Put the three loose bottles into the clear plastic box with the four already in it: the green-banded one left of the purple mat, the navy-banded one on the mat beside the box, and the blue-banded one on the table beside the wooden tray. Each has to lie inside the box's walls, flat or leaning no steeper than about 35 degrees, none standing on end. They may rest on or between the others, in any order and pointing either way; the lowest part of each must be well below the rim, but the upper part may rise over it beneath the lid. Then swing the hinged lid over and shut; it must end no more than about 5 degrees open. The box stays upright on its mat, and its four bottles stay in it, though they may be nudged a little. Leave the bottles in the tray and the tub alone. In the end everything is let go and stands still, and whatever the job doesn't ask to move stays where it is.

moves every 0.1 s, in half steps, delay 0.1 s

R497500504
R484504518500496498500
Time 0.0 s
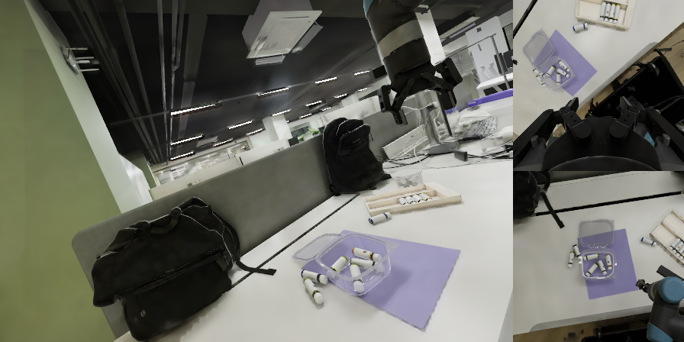C504 R600516355499600496597500476085

R465510541499492496500
R443520560498488496500
R419530575497486494500
R394546584497484494500
R366564586499482492500
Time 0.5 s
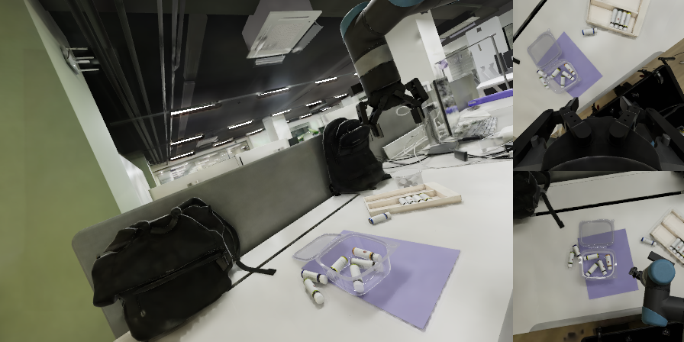C504 R588520366502600495599497484085

R341586581499480492500
R319606566501478490500
R302626545501478490500
R295644520503478490500
R294658496503478490500
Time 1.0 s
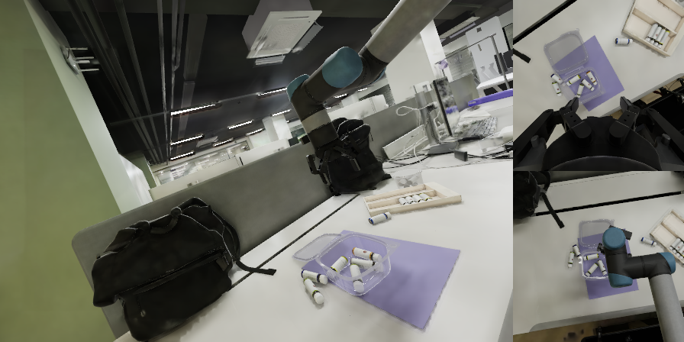C504 R550541382510599497600490500085

R305662475503478492500
R323660456503482492500
R349650443503484494500
R379630439503486494500
R413602447501488496500
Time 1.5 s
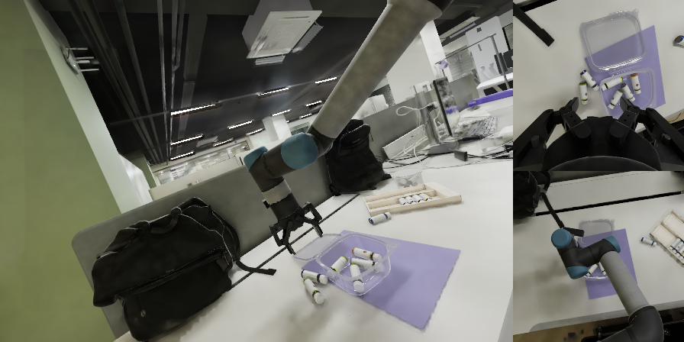C504 R510576374516599502598484514085

R447564464502494498500
R478532483
R495510495
R502504498
hold
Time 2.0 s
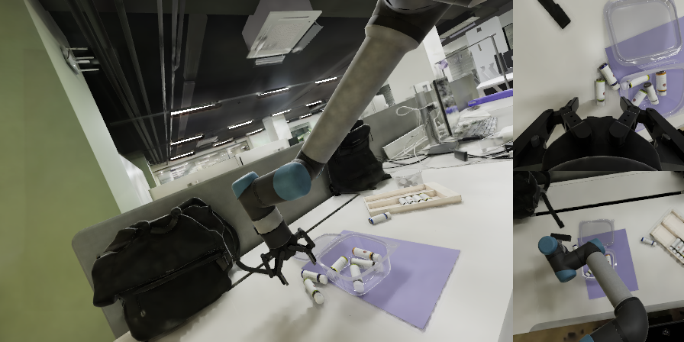C504 R500586369517599504597483517085

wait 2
R504508499498500498474
R506516499498498498474
R508520499500498498460
R508520501500498500464
R508520501500500500475
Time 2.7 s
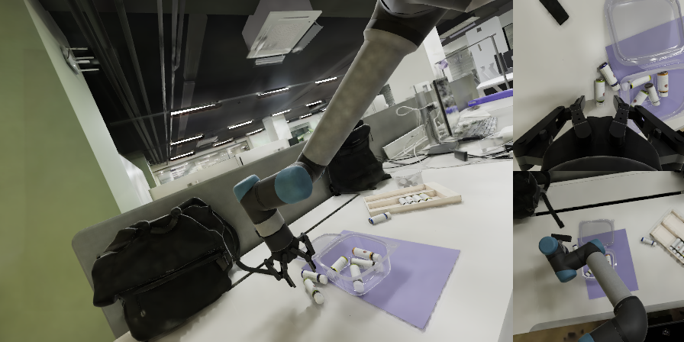C504 R501589369517598503597482518046

R508520501500500500488
R506514499
R506514499
R504514499
R504516501
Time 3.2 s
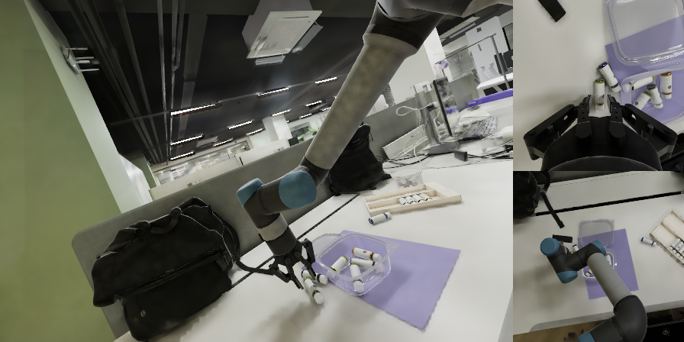C504 R502592369517598504597482518034

R504514501
R506514501
R506512499
R504512501
R504510501
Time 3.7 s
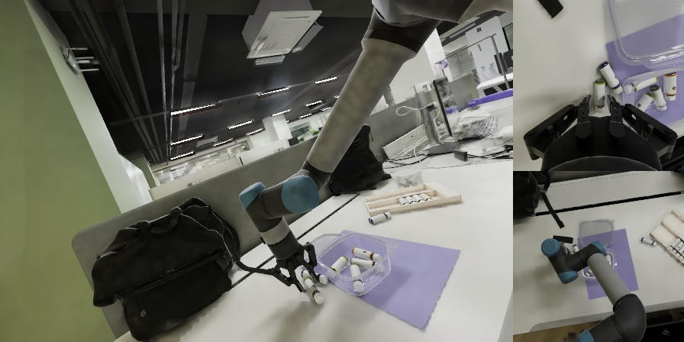C504 R503594369517598504597482518034

R504510501
R504508501
R504508501
R504508501
R504508501
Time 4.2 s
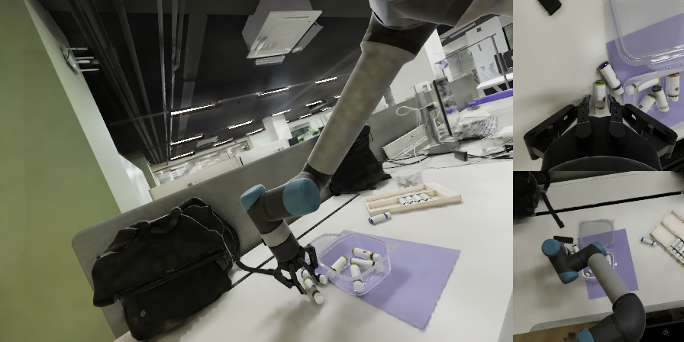C504 R503596369517598504597482518034

R504508501
R506508501
R506508501
R506508501
R504508501
